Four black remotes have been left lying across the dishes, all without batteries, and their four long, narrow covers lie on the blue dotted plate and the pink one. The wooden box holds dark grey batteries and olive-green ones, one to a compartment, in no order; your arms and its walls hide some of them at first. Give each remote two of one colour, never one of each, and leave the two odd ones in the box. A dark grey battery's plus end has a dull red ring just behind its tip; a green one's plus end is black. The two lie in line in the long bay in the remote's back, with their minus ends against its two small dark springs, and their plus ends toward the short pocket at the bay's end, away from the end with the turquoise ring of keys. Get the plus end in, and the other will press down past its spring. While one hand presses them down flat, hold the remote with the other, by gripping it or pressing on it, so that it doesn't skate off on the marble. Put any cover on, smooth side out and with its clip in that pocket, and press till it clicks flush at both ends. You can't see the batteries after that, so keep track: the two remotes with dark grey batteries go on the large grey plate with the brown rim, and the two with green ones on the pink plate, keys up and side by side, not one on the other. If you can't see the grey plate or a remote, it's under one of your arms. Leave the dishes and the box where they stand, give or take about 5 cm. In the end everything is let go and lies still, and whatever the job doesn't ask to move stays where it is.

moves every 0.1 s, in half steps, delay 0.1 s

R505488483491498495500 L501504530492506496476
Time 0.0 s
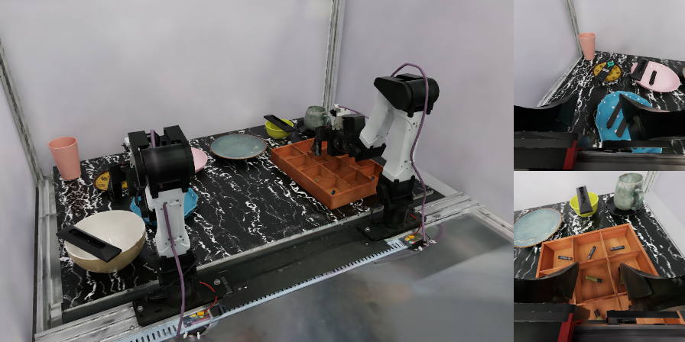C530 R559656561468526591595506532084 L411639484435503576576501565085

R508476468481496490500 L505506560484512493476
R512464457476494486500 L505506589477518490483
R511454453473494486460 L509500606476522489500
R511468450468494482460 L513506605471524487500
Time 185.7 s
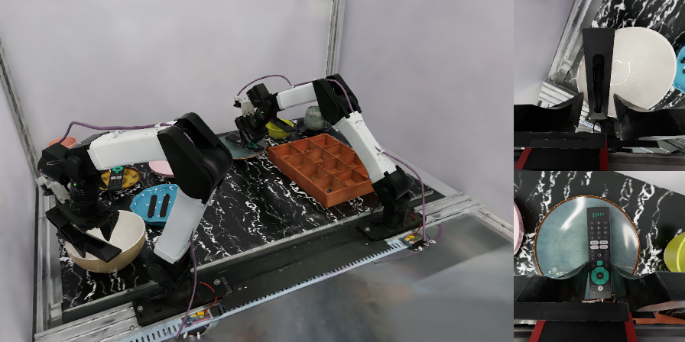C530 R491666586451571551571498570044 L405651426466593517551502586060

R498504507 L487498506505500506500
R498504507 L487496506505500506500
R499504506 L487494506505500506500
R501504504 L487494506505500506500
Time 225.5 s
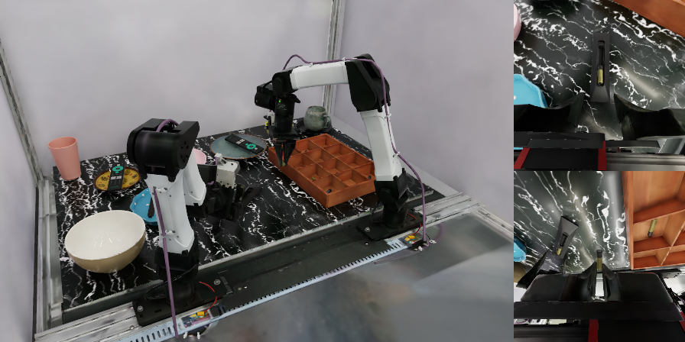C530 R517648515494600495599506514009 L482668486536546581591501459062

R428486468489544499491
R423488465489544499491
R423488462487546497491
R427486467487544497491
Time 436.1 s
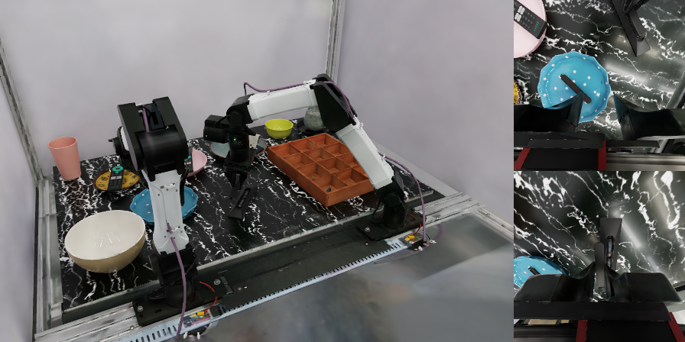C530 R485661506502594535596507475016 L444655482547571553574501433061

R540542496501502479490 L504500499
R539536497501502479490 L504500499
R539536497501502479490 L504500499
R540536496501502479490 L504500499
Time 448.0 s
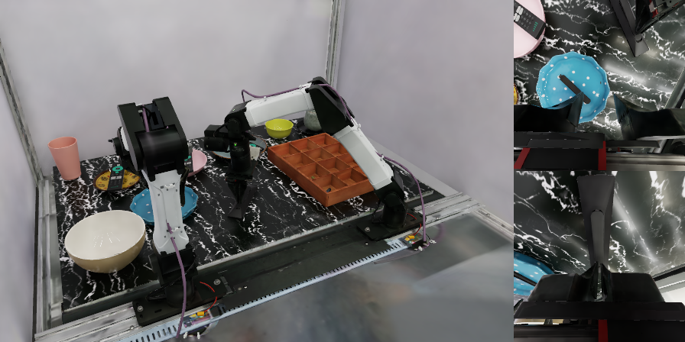C530 R487665494505599514597499474003 L444655482547570553574500433061

R518472576
R521474586
R516476574504496505500
R511478555504494505500
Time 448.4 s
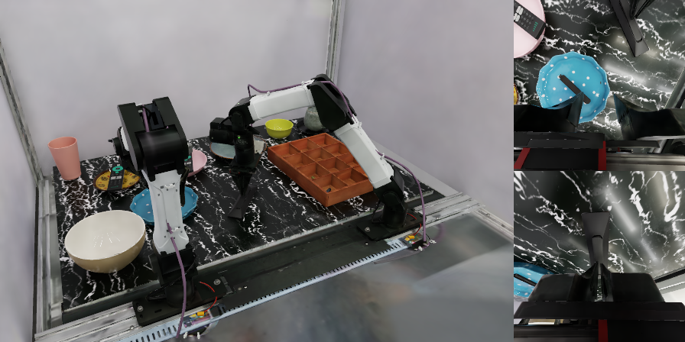C530 R492665507507599514596498471003 L444655482547570553574500433061

R505478545504492505500
R502480537504492505500
R498480535504494505500
R498480535504496505500
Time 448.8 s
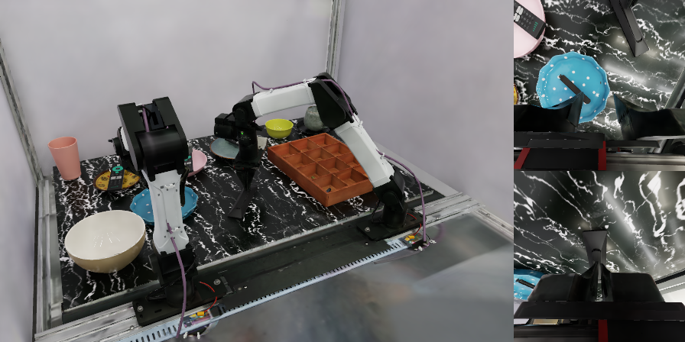C530 R493665510507599514596497473003 L444655482547570553574500433061

R494480531504496505500
R494490521504496505500
R493498513504496502500
R493504511
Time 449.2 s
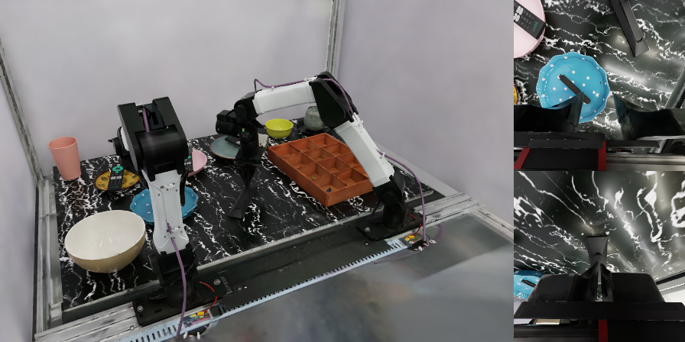C530 R493665513506599514596498473003 L444655482547570553574500433061

R493506511
R493504511504496505500
R493500511504496505500
R495500509
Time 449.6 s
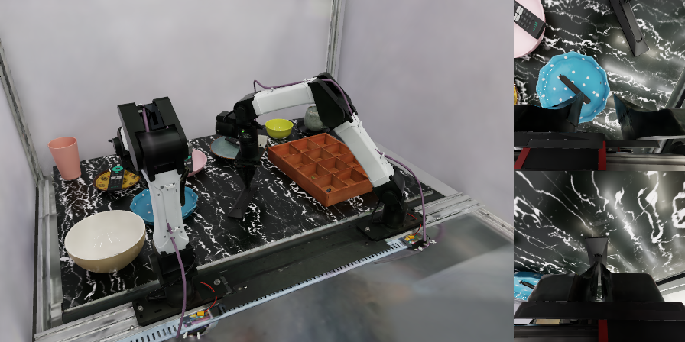C530 R493666513506599514596498473003 L444655482547570553574500433061

R495496509
R496496508
R496496508
R499496508
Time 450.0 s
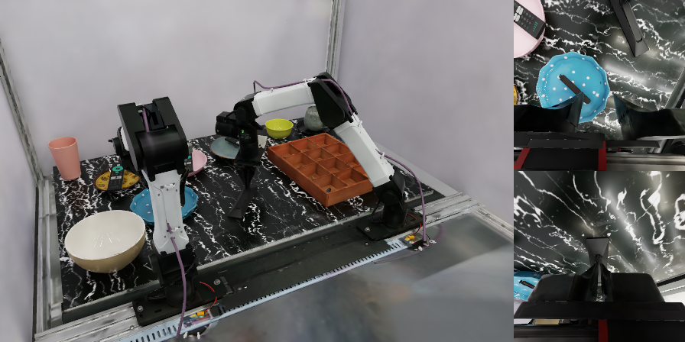C530 R493666513505599514597498474003 L444655482547570553574500433061

R501496507
R501496504
R501496502
hold
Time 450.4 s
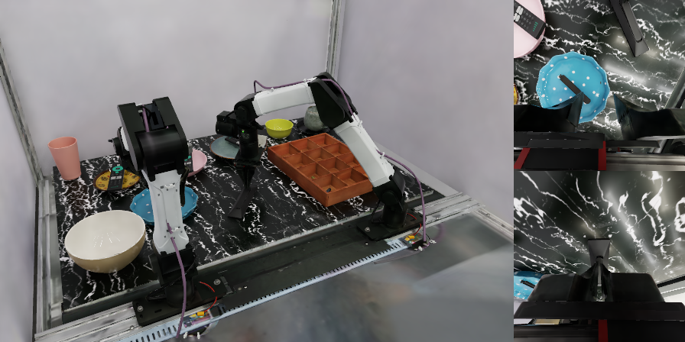C530 R493666514505599515597499474003 L444655482547570553574500433061

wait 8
R500498500
R501502502500502500500
R501504502
R500506503499502498500
R501510502
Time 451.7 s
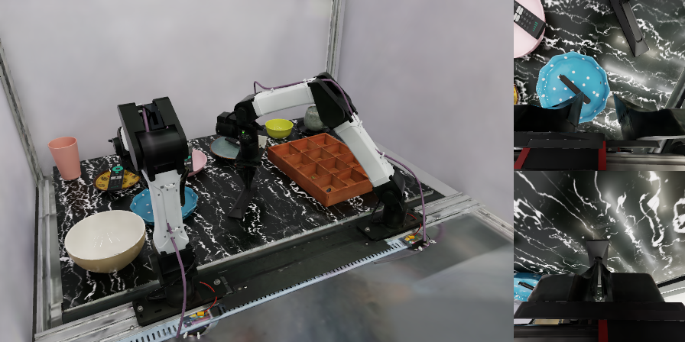C530 R494667514506599515597498474003 L444655482547570553574500433061

R501514502499500496500
R509532498498500491500
R516550495494502487500
R525576490491502479500
R536600487487502472500
R537602485487500472500
R540602483487500472500
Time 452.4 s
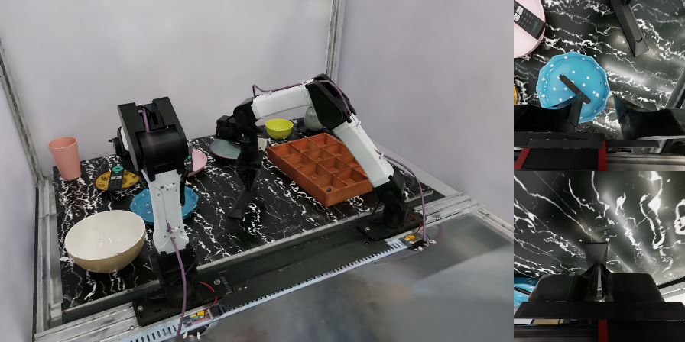C530 R494669514508599514597496474003 L444655482547570553574500433061

R539600484487500472500
R539600484487500472500
R527570489491500479500
R513540494496500488500
R507524497497500493500
R500510500497500497500
R500512500
R500512500
R502512499
R502512499
R502512499
R500512500
R502512499
R502512499
R500512500
R500512500
R500512500
R500512500
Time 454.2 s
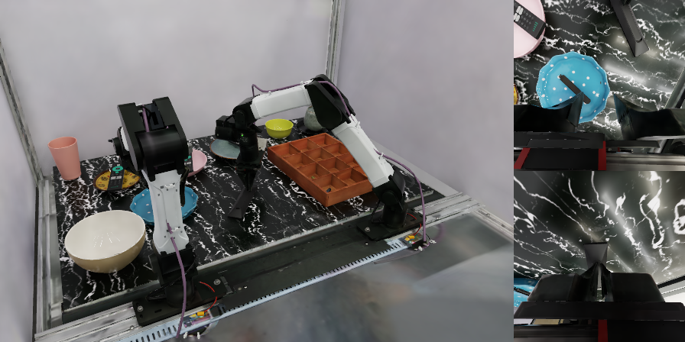C530 R494669514509599514597495474003 L444655482547570553574500433061

R500512500
R500510500
R502506499
R502500499
R500486500
R497472503
R496444501
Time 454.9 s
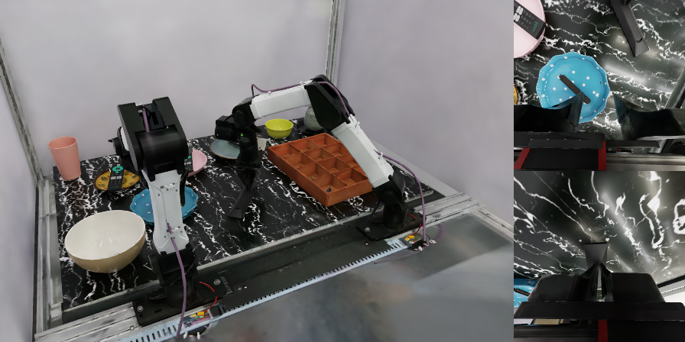C530 R494669514511599513596493475003 L444655482547570553574500433061

R494416502
R502392499504500515540
R513382494507500525540
R525386490509498536540
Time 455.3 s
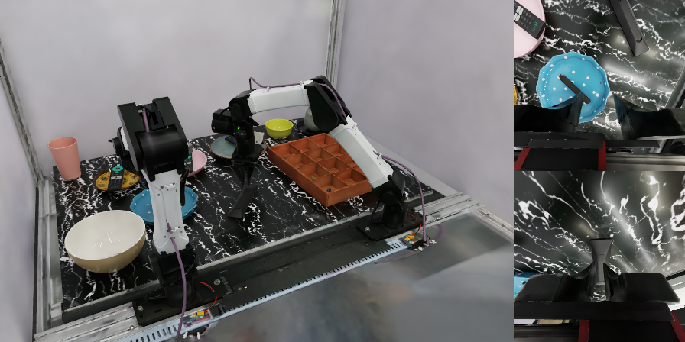C530 R493663514509599514596495474042 L444655482547570553574500433061

R521374494512498552525
R511376507516496564520
R507388518518496570509
R510412528518494570500
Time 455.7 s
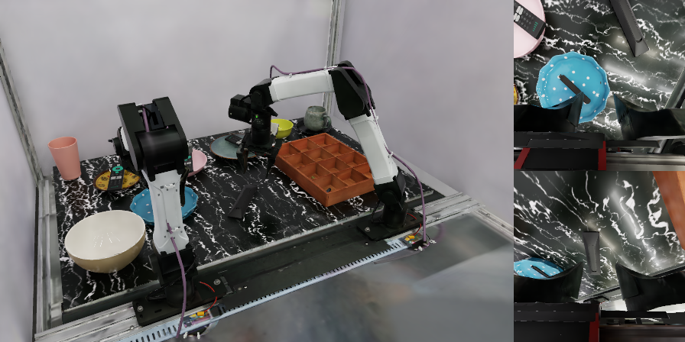C530 R501651514492598517596513474066 L444655482547570553574500433061

R512428534518494570500
R508436535520492569500 L526498513493492503500
R501436536521490568500 L551496528484484508500
R491434530520490563500 L562494535480482511500
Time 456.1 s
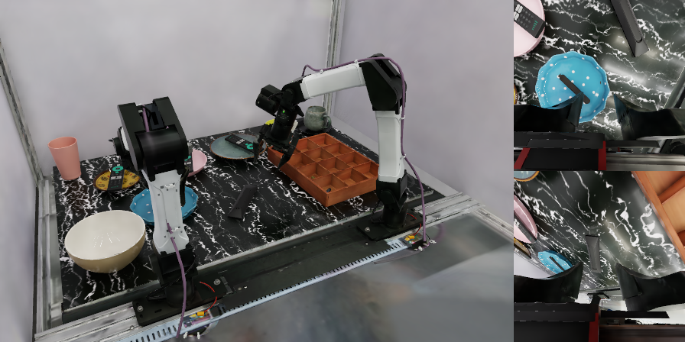C530 R509649519468592522589538473066 L450656483547574549575497434061

R490434529521488560500 L562490542480474514500
R496434529521488560500 L550484549481466518500
R499436524521490555500 L542484551484464518500
R502432524523490556500 L548492553481464518500
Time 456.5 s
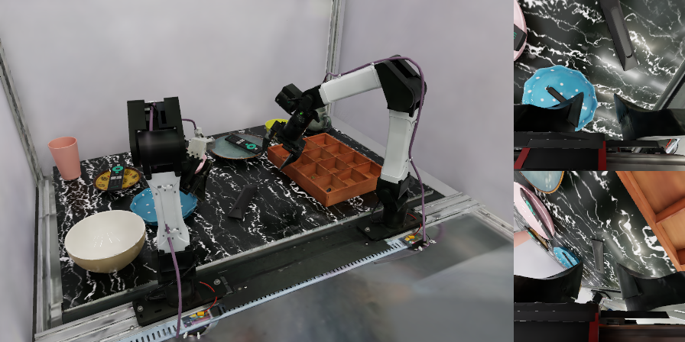C530 R513649523454585525581552474066 L461654488539580544579496438061

R502430524525488559500 L552500551478462518500
R500430523524488558500 L545500546480464516500
R505430525525488557500 L552500542478464518500
R502426524527486558500 L551500538477462519500
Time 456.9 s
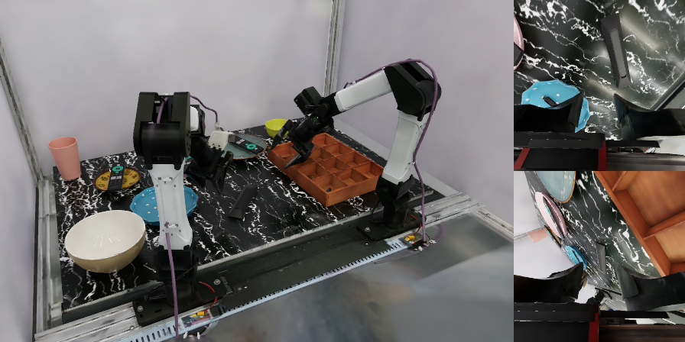C530 R517648527440574529570567475066 L471654495529587540585496448061

R501426520527486555500 L548500533477464519500
R506426521528488557500 L554502531475466520500
R508422519531486557500 L551504528472464520500
R508422516531486554500 L547502526475466520500
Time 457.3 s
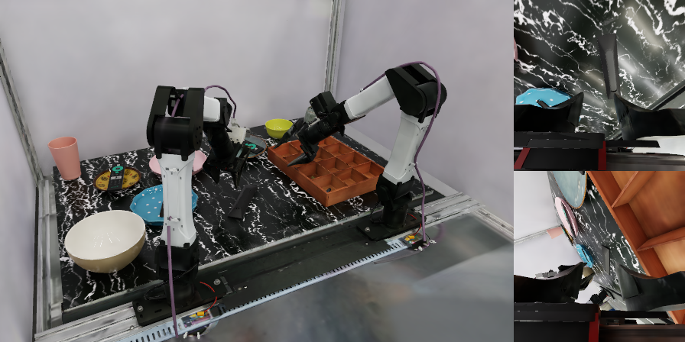C530 R522648531428561531557579476066 L482654503518592533591497458061

R512418521532486559500 L544524519474468519500
R511418520534486558500 L532540508474470519500
R510424515530486553500 L521544504478472518500
R513432513529486551500 L506530498484480515500
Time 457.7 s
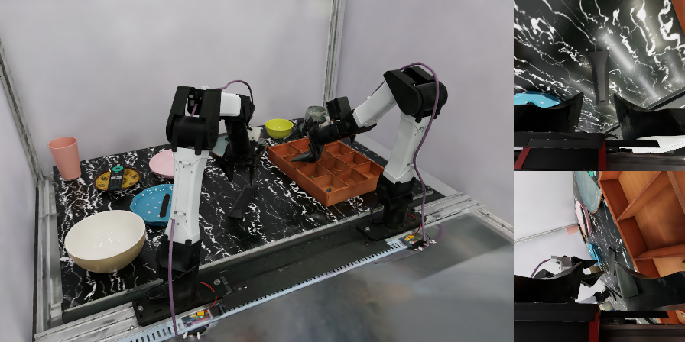C530 R527645537418543536539590482066 L491659507510597524595498469061

R513432510529486551500 L495510494492486512500
R516434507529486549500 L490492498499490508500
R507434499526486538500 L491490502502494509500
R503430495528486534500 L491490502503494507500
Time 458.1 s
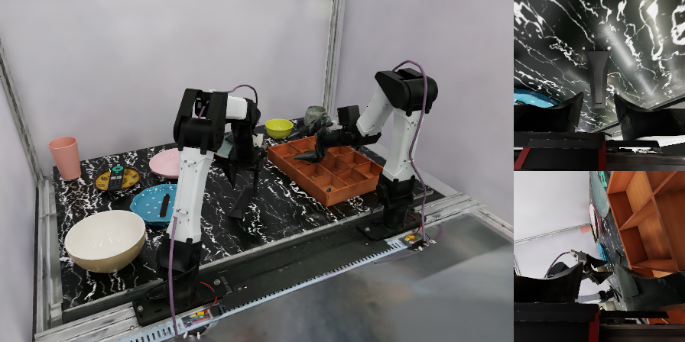C530 R530644541411526538522596485066 L491661506506598520596499473061

R504432492528486531500 L491490502502496506500
R509444492524488530500 L494492502502498506500
R513450494521490526500 L497492503
R511448491523490525500 L500494503
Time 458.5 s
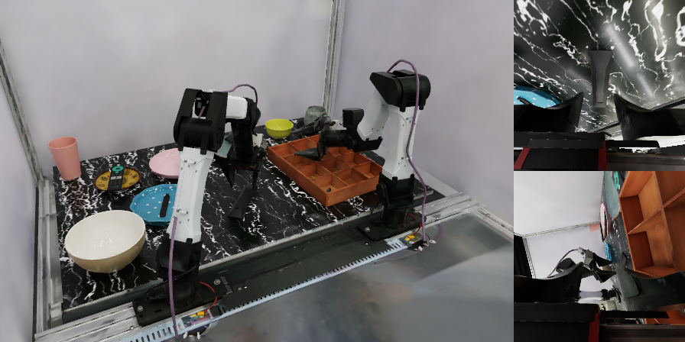C530 R532642543409517538513598488066 L490661506504598520597502475061

R511446491524490527500
R508450488523490522500
R503454485521490516500
R499452480520490512500
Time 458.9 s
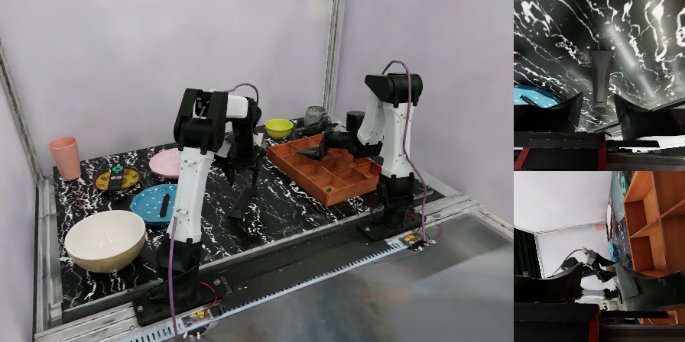C530 R533641544408508538505599491066 L490661506503598521597502475061

R498452478520492509500
R499460480516492507500
R499464480515492506500
R499468483514494504500
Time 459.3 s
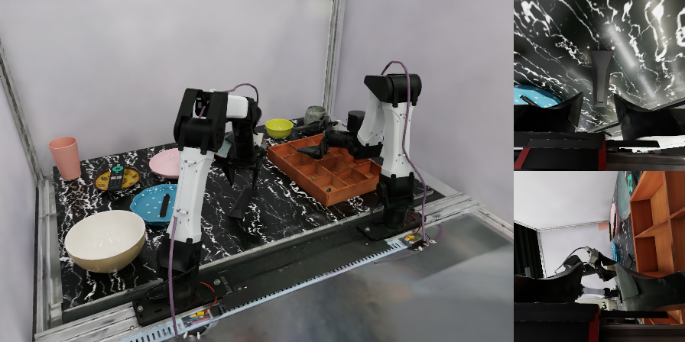C530 R533639543407505536503600494066 L490661506503598521597502475061

R498470488513496503500
R499476493510498502500
R499488498
hold
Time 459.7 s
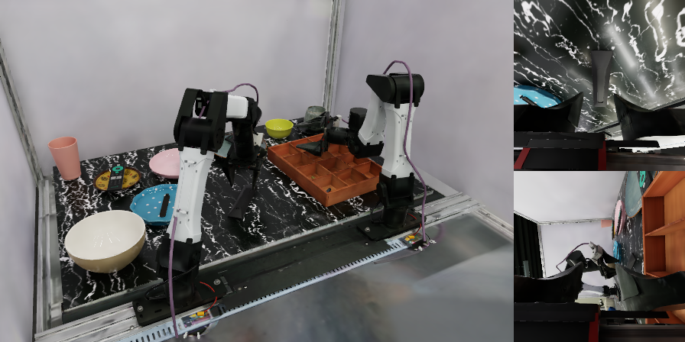C530 R533634542406501535501600500066 L490660506503598521597502475061

R500506503
R500508503
R500506503
R500506503
R500506503
R501506504
R500506503
R501506502
R500506500
R501506502 L503522497
R500506500 L506538498
R500506500 L506544498502502499500
R500504500 L505554493
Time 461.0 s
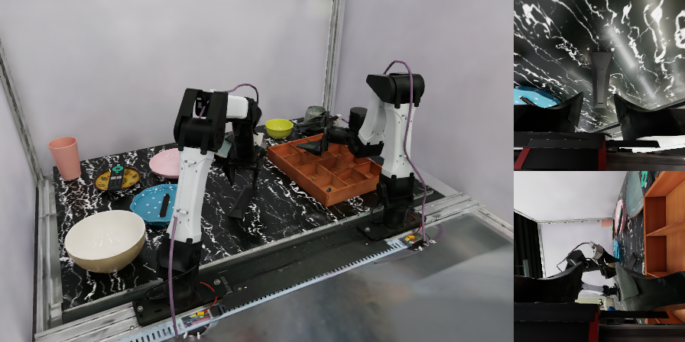C530 R533635542406501534501600500066 L491662507503598522597502474061

L502556493
L502548496
L503546497
L502546496
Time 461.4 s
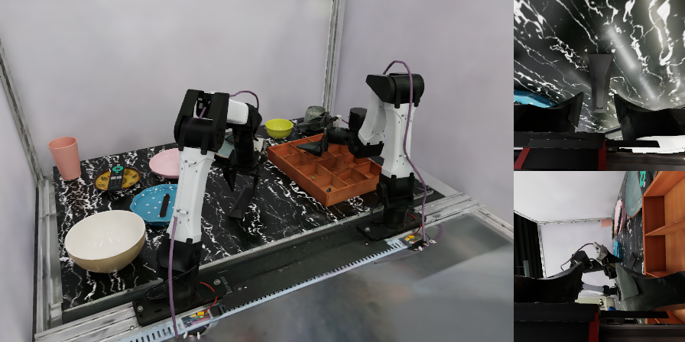C530 R533635542406502534501600499066 L491665507504597523597502474061

L502548493
L500552490494502502500
L500552490494502502500
L500548487493502501500
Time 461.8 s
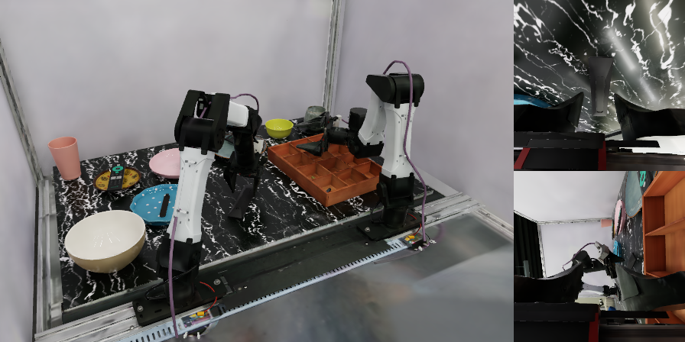C530 R533635542406502534501600499066 L491668508504597524597502474061

L497544484491500502500
L497540484493500501500
L497536484493502501500
L499534486494502502500
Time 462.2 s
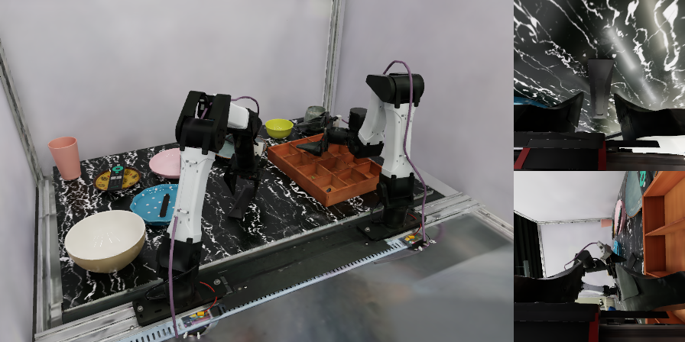C530 R533635542406502534501600499066 L491670507504597523597502474061

L499532486494502502500
L499532486494500502500
L499532486494500502500
L499528486494500502500
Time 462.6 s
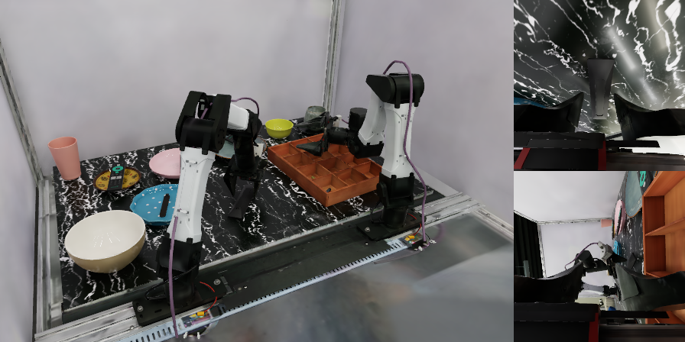C530 R533635542406502534501600499066 L491671507504597522597502474061

L501518492
L500506497
L500506497
L500506497
L500506497
L500506497
L500506497
L500506497
L500506497
L500506497
L500506497
L500504500
L500502500
L500502500499500498466
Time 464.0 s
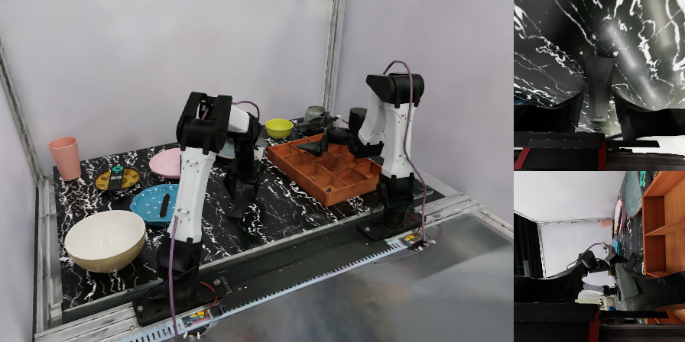C530 R533635542406502534501600499066 L491673506503598521597502474061

L500502500499500498466
L500502500500500500476
L497502500498500501485
L497502500498500501485
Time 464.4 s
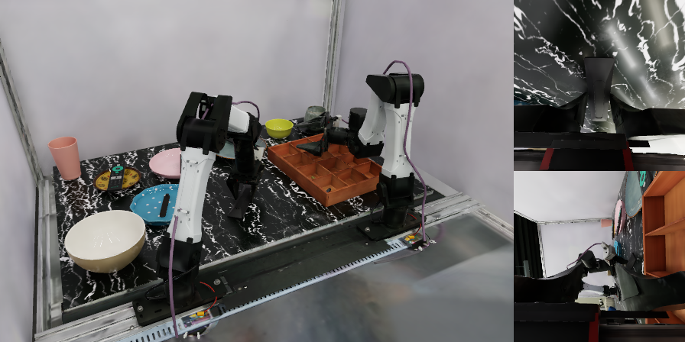C530 R533635542406502534501600499066 L491672506503598520597502474044

L497502500498500501485
L498488501
L500474503
L499446506
L501416507
L501396507
L499392498
L493402495500496487490
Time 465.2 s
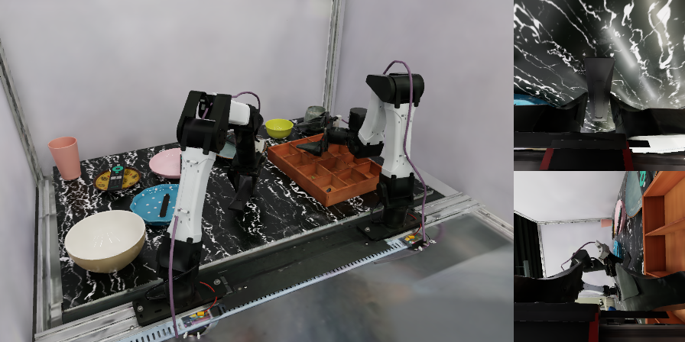C530 R533635542406502534501600499066 L492664508504598520596502474044

L489406496500492477490
L488410504505488462490
L488406517509482451490
L490406523514478445490
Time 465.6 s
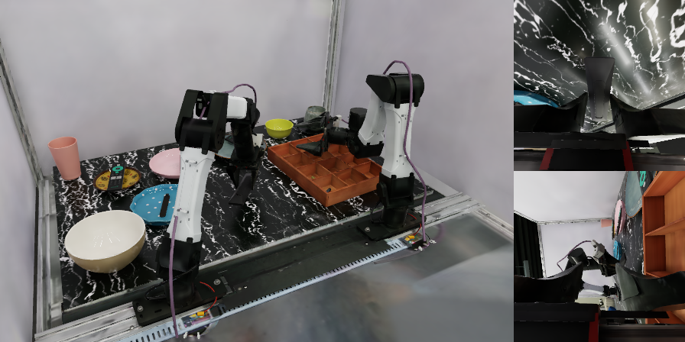C530 R533635542406502534501600499066 L491660507513598517597491477044

L498414523515478439490
L506426521515480436490
L510430522515480436490
L510426528517480435490
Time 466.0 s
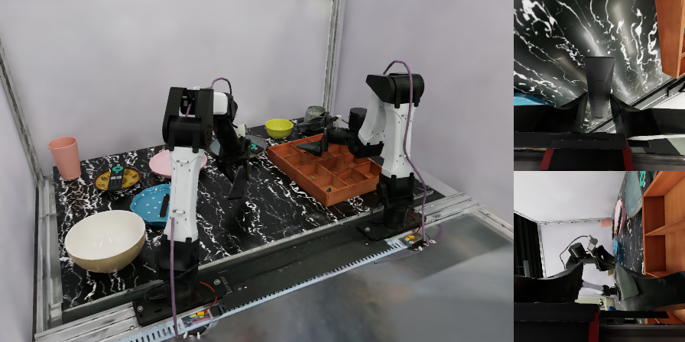C530 R533635542406502534501600499066 L488656509533592521594468489044

L511418532520480435490
L511412535521480434490
L511408535523482433490
R473498486 L509410534522484438490
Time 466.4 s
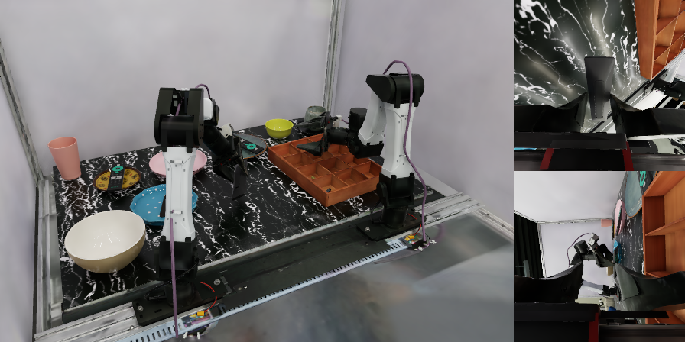C530 R533635542406502534501600499066 L487655512552581528584446499044

R446498472 L510410531523486443490
R427496461 L510410528522488448490
R416490457 L509408526522488448490
R421482466505508503500 L506406529524488450490
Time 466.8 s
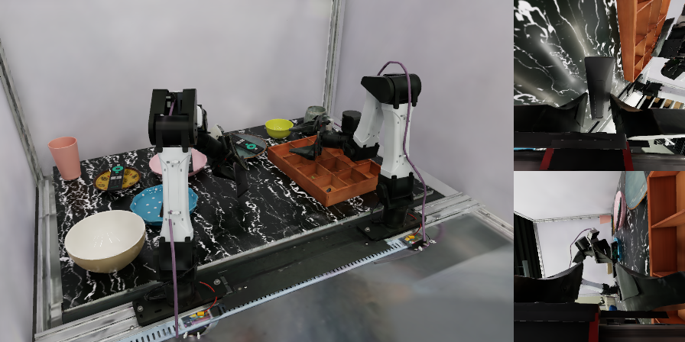C530 R524637535405504531503600496066 L487653514565568535571429506044

R425476471508510504500 L501406530522488451490
R423474472509512505500 L500406528523488453490
R425470474509512505500 L499404527523490453490
R425470474508512507500 L497404525523490453490
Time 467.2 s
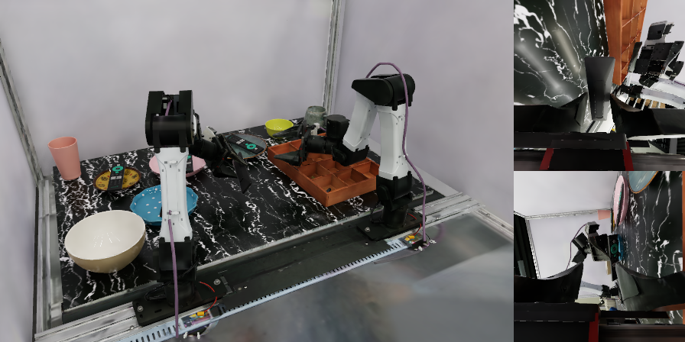C530 R511638527405505530504600496066 L487652517573555542556418510044

R428468478509512508500 L496402524525492454490
R433466487509512508500 L493402523526492459490
R441464497509512508500 L494406521525494464490
R448466503509510508500 L494410518524496470490
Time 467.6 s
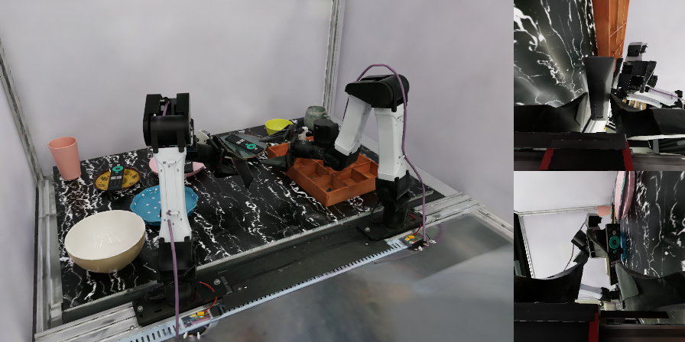C530 R502637520405504531504600498066 L487649519577541549540409513044

R455474505505510506500 L494416515524498475490
R464480506504508505500 L493422511522500480490
R472482507504506505500 L489424512521498472490
R480482511504506505500 L487426513519494466490
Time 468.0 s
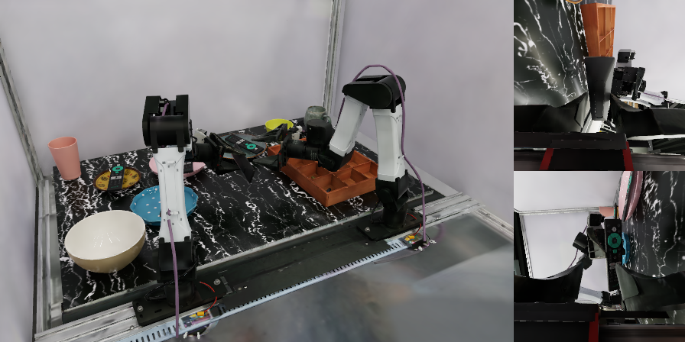C530 R497636519406503533503600499066 L487644521579530554529405510044

R484482513504504505500 L486432514519492464490
R486480511504504505500 L485436517518492462490
R486478509504502505500 L485440517517492461490
R485478507504502505500 L484440515517492461490
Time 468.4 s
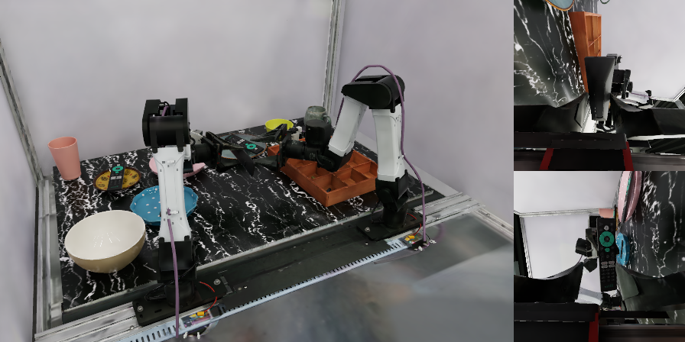C530 R497636520406503534503600499066 L487642523579517559514401510044

R487480506504502505500 L483442511519494472490
R493488503 L485444507519496482490
R497494503 L485446504516498492490
L485456504515498496490
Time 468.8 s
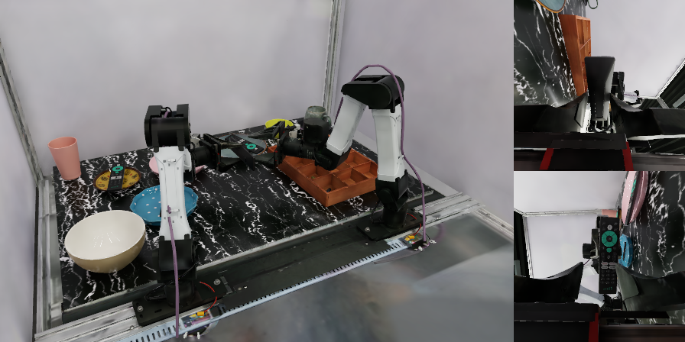C530 R495634521406501535501600501066 L486639524579506561502400507044

L487466503512498498490
L487468503512498498490
L487472503510498500490
L493476501508500501490
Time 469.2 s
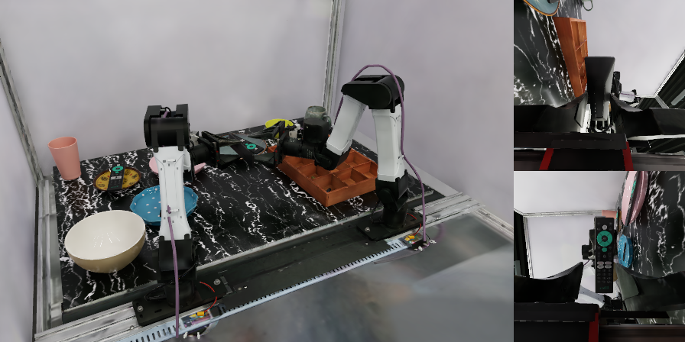C530 R495634521406501535501600501066 L485637525579504562501400505044

L497482500506500501490
L502484499
L503484500
L501486502
